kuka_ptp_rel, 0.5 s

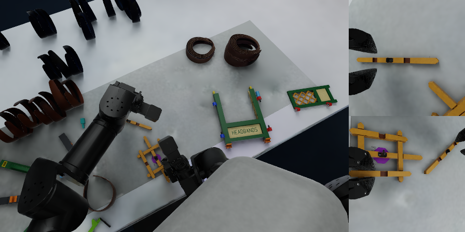R joints 3 -16 37 -121 -68 53 -74, 320 -31 36, 50 3 -87, 7 -100 0, 12. L joints -63 11 -80 -59 -43 8 -79, 557 66 53, 18 18 -97, -70 72 0, 30. Camera 165 21 872, 34 -17 -93, -44 -90 0

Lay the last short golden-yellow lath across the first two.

R: PTP_REL {A1 -0.47, A2 -0.92, A3 1.28, A4 1.18, A5 0.59, A6 -2.01, A7 1.11}
R: GRIP(0.0)
L: GRIP(30.1)
